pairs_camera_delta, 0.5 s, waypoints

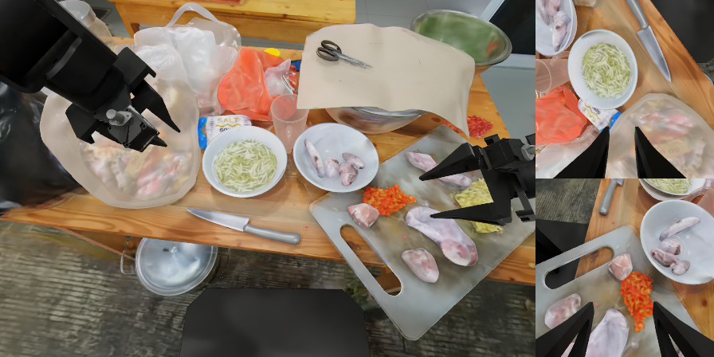R 248 25 354, -65 30 69, -2 -92 38, 57. L -142 -63 330, 37 35 86, -68 74 -1, 24. Base. Camera 429, 0 -50 -87

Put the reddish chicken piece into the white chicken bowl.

R: position x=-22 y=+13 z=+27 rotation rx=-1.0 ry=-1.0 rz=-4.0 | L: position x=-70 y=+11 z=-20 rotation rx=+1.1 ry=-1.0 rz=-7.9 grip=+1 | base forward=+0 left=+0 turn_left=+0.1
